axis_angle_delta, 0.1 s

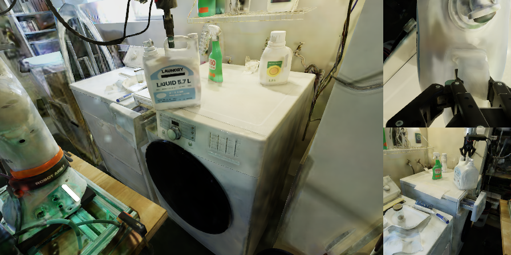R 524 -82 310, 1 1 -100, 76 65 1, 29. Camera -62 -591 413, 67 52 -53, 57 -82 -8

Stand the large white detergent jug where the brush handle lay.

position: -0.3 0.0 2.9; rotation: -0.94 -0.08 0.33 0.3; gripper: 0.0
